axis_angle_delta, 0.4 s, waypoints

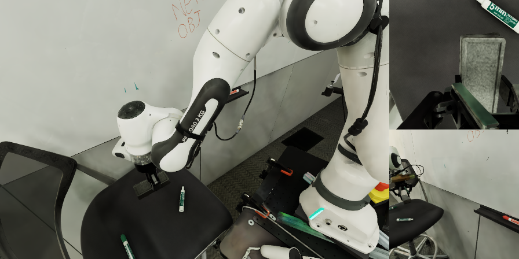R 485 333 28, 4 -4 -100, -96 26 -5, 49. Camera 93 528 653, 51 -55 -67, -74 -68 0

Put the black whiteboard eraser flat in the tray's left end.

position: 4.2 -15.9 4.0; rotation: 0.22 -0.92 -0.31 4.6; gripper: 0.9
